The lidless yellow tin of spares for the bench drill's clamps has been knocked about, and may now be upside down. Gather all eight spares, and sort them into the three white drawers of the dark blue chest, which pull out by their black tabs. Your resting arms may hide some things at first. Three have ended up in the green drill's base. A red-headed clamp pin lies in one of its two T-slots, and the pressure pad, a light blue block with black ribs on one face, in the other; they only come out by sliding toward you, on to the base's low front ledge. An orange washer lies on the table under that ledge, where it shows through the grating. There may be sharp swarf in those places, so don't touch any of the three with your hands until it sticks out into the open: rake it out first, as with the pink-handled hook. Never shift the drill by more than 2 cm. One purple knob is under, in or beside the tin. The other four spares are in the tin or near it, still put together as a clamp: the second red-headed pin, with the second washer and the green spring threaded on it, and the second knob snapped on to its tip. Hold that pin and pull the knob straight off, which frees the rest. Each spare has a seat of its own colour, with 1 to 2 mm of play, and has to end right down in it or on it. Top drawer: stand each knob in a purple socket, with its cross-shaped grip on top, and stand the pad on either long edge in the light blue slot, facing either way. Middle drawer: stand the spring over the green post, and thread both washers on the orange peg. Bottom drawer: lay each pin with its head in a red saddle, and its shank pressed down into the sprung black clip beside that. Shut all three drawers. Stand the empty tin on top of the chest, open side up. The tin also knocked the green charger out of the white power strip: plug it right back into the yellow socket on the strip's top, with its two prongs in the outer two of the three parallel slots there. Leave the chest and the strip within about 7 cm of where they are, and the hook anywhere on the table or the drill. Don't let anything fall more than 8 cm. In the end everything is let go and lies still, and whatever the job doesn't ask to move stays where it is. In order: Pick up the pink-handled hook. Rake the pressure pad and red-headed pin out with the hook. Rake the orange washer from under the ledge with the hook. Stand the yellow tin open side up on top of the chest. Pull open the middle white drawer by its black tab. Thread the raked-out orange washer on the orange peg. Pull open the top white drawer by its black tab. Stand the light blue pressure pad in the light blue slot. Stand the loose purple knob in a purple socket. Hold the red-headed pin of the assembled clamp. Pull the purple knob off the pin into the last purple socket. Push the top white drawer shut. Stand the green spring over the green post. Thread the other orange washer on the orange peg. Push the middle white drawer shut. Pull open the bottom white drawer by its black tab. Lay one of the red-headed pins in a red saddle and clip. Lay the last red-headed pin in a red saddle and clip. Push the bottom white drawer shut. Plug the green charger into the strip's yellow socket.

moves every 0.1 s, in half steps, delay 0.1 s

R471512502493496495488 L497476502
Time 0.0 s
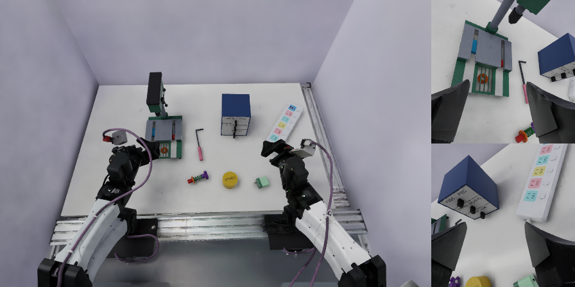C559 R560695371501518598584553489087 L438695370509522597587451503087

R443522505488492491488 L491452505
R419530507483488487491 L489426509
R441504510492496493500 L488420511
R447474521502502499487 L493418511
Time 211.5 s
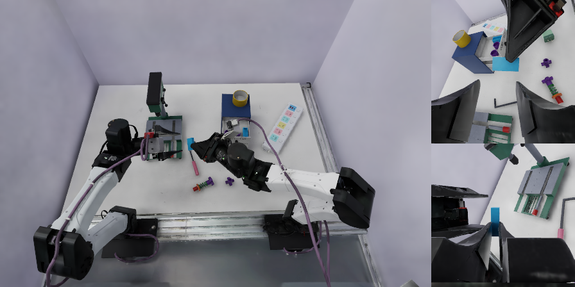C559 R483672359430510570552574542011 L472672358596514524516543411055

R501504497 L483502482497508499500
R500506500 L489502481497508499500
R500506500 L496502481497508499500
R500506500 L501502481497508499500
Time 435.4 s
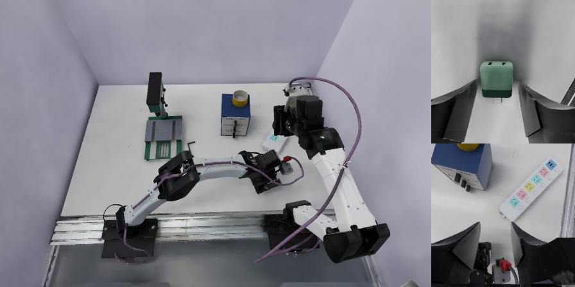C559 R559668378483558579598499522045 L552732344549586513526500403064

L501494502500498500460
L501494502500498500460
L501494502500500500460
L501494502500500500460
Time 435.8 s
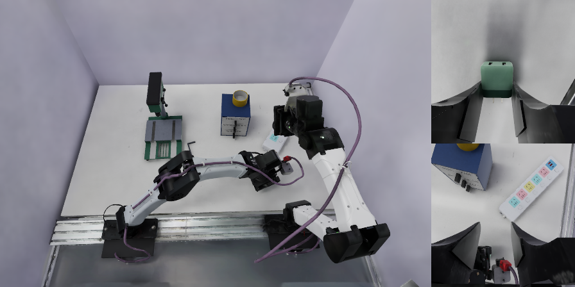C559 R559668378483558579598499522045 L552732344548586513526500403041

L501494502500500500460
L501494502
L501496502
L503494501
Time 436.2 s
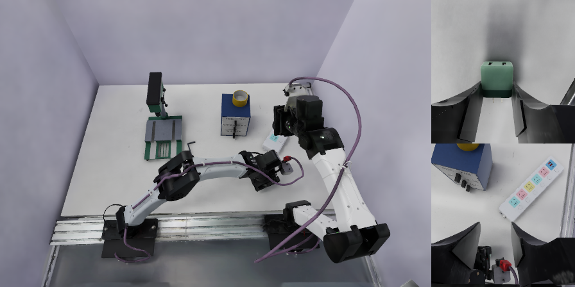C559 R559668378483558579598499522045 L551732343548587513526500403041

L504494502
L504496502
hold
hold
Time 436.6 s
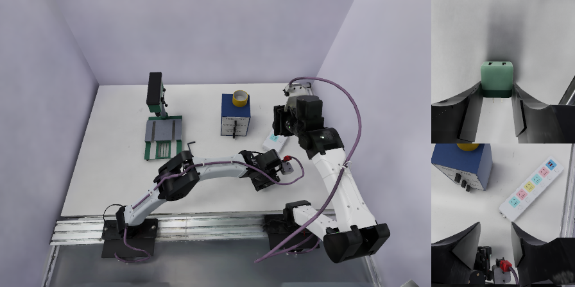C559 R559668378483558579598499522045 L552731344548587513526500403041

hold
L500478500
L498454501
L474438503502502492490
L450428505503504485490
L442438503502506483490
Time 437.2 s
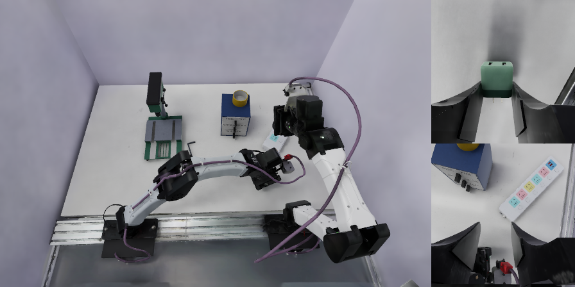C559 R559668378483558579598499522045 L549727343548587513525501403041

R488506500501490502500 L440440511501510474490
R479512500502478503500 L445448524503512464490
R473516501503470505500 L437466522501514465490
R464524502506462506505 L437460527502516460490
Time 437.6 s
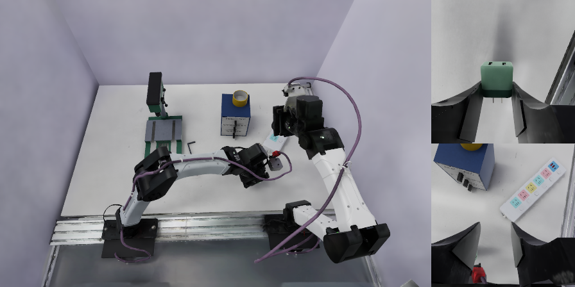C559 R557669378477558578596499528045 L536721344556582512523499403041

R461528504507456508505 L450446533505520451490
R464524502506460506500 L468450525505520456490
R461520504508456507500 L470446533506522453490
R456522504509452508500 L470444536505526449490
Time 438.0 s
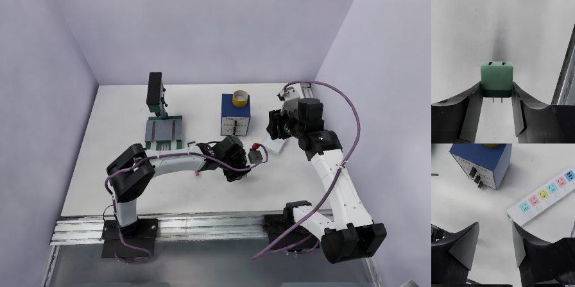C559 R553672378463556574590501544050 L527715349569572511518497402041

R463522503507460508500 L475460521504524459490
R460528502507456508506 L471454530505524456490
R455528502507452508506 L477446532507528452490
R451534503507444508506 L473442538506532446490
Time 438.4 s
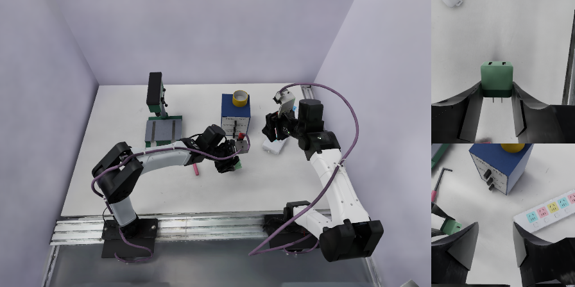C559 R549674378448552568580502560055 L522710356581558506511496401041

R448538502506442510500 L468436553505532444490
R448536497508440509500 L481432559509534442490
R446534494509438511500 L491432553509536442490
R458524492508452509500 L504456528505532456490
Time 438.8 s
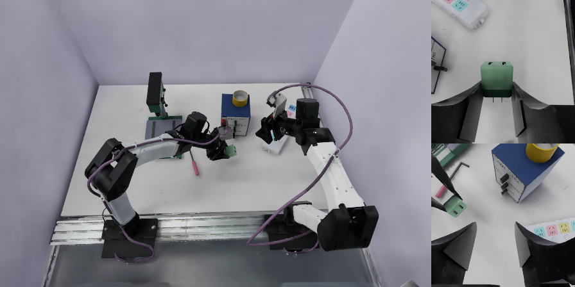C559 R542679379431549553563503578057 L516702368593538501503497400041

R462522490506456510505 L516460532505530460490
R466518489505460509505 L524458535505528465490
R466520489503462510500 L527454544505526465490
R471520489502468508500 L517464541504520470490
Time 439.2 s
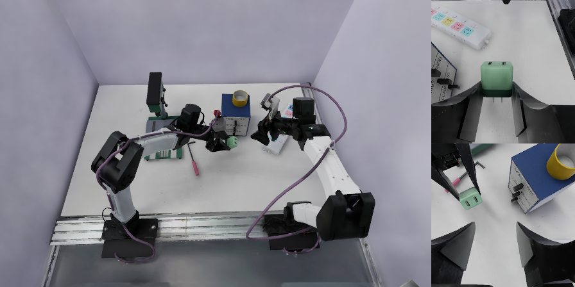C559 R538682379422546541547502588062 L519697375597523493493501400041

R466516489503464510500 L506480519500516479490
R465512488504460511500 L501490502497514486490
R464514489501460511500 L499494494497510490490
R472506491501468511500 L498498497496508493490
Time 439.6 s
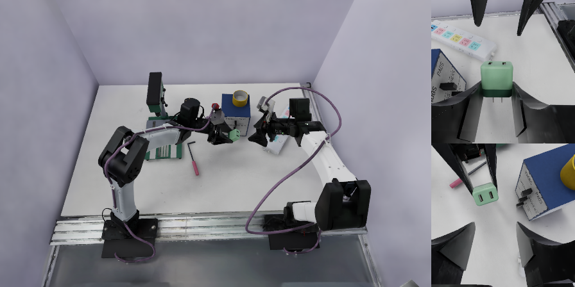C559 R535687379416545531535502594062 L520694378598516489489503401041

R472494488503472510500 L496502498495506496490
R473492485503472510500 L496506498495506499490
R471496485501470511500 L495508499495506499490
R470502483499468510500 L496506500
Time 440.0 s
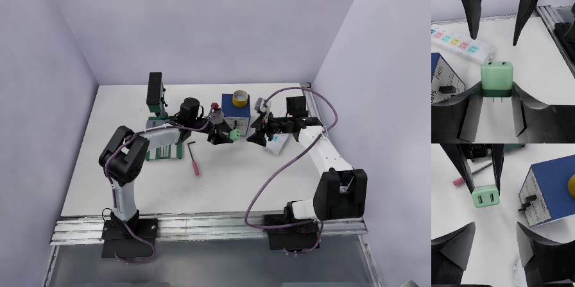C559 R533687379413543524526498597062 L520694378598514487487502401041

R469504481497468511500
R473498481497476511500
R477492481497482511500 L502496499
R484490479496488509500
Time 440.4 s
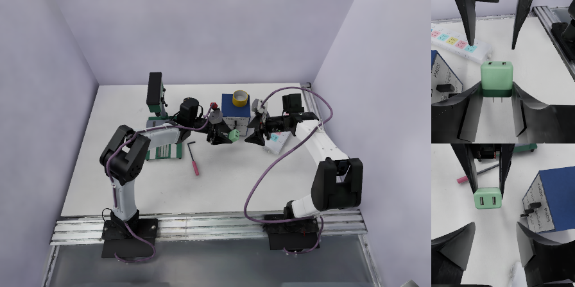C559 R531689379411542517517497599062 L520695378598513486485500401041

R485490481493490508500
R485490481493490508500
R486490483493490508500
R488490486493492508500
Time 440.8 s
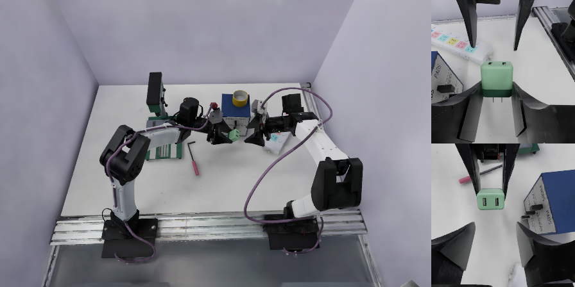C559 R530688378410541514514498599062 L520694378598513486485501401041

R492494491494496506500
R496498493
hold
hold
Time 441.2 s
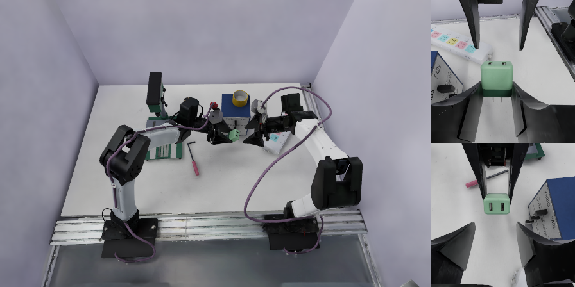C559 R529687377408539511512500599062 L520694378598513486485501401041

hold
hold
R484506504
R472510507501500497500
R465514511
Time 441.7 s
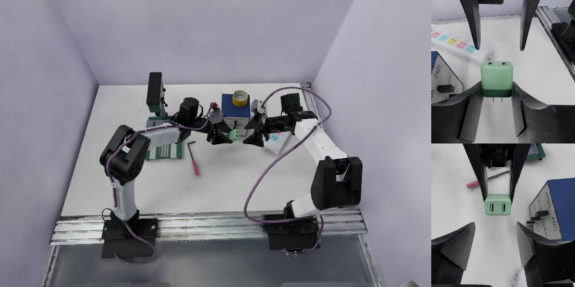C559 R527687376408538510511500599062 L520694378598513486485501401041

R477516513499504494500
R488524516498508492500
R493528516498510492500
R491528517498508492500
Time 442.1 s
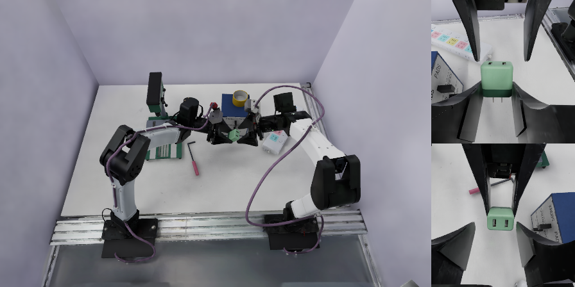C559 R522686377408537508508500600062 L520694378598513486485500401041

R494528513498508492500
R495532512496508493500
R495532512498510492500
R493532511499510494500
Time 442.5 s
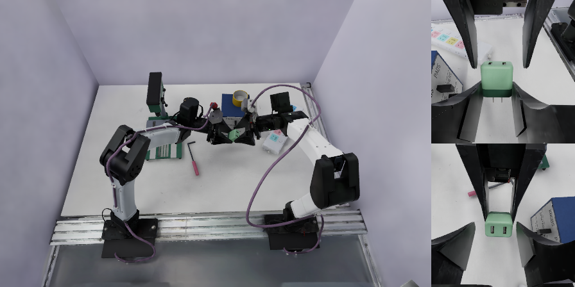C559 R520687378407537508508499600062 L520695378598513486486500401041

R494534510498510492500
R501532511498510492500
R506528510498510492500
R509528511498510492500
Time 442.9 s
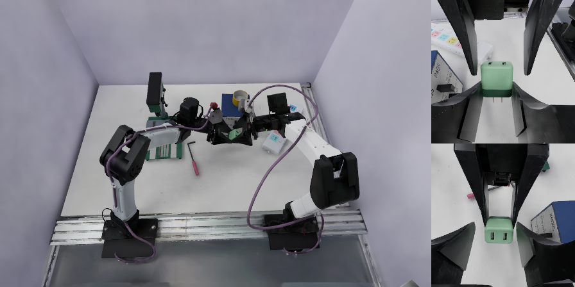C559 R518687378408537508508499600062 L520695378598513486486500401041

R509528508498508492500
R509528508498508492500
R508526507497508495500
R506520503498506497500
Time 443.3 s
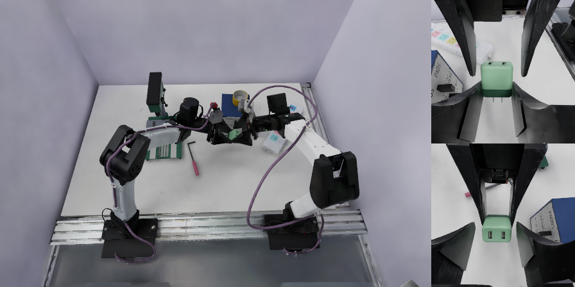C559 R519690378409539510511500599062 L520695378598513486486500401041

R504508502
R502498503
R499494503
R500494500
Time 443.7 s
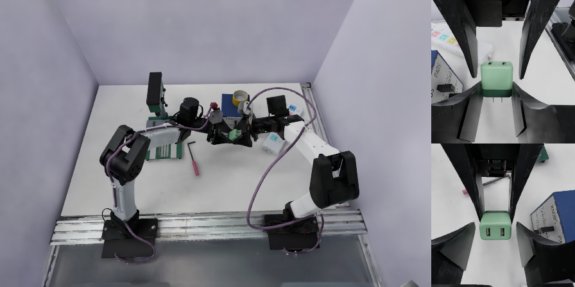C559 R519692379409541511512500599062 L520695378598513486486500401041

R500496500
R500496500
R500496500
R500496500
R499496498
R499496498
R499496498
R500496500500498500460
R500496500500498500460
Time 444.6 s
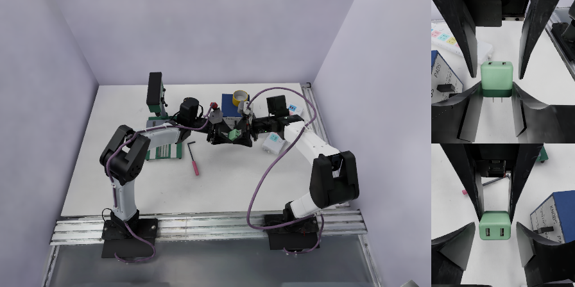C559 R519692379409540511512500599053 L520695378598513486486500401041

R499496498500498500460
R499496498500498500460
R499496498500498500460
R499496498500498500460
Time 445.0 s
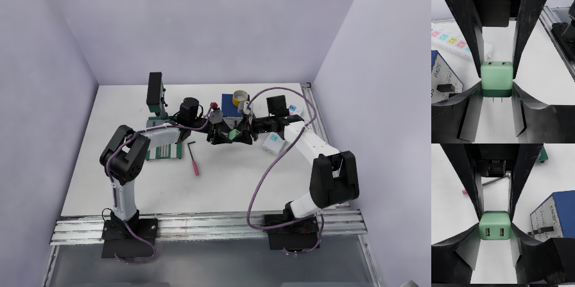C559 R519692379409541511512500599041 L520695378598514486486500401041

R499496498
hold
hold
hold
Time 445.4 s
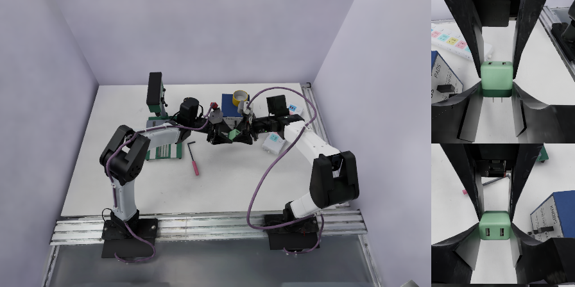C559 R519691379409541511512500599041 L520694378598513486486500401041

hold
hold
L500502500500500500514
L500502500500500500512
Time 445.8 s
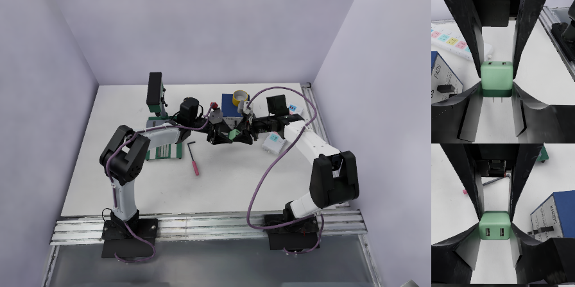C559 R519691379409541511512501599041 L520694378598513486486500401041

L500502500500500500512
hold
R499498505
R499498505
